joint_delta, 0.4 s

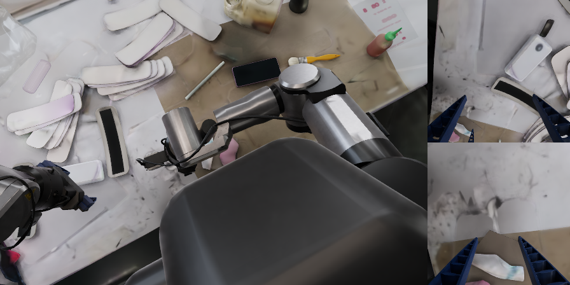R joints -59 -25 75 -98 129 -76 92, 268 32 56, 2 16 -99, 99 -10 1, 63. L joints -75 89 -88 -117 -93 -61 111, 308 307 171, 0 0 -100, 93 37 0, 100. Camera 138 -11 905, 15 -8 -99, -46 -89 0

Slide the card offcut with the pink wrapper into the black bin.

R534514472515526487468501 L500500500500500500500501
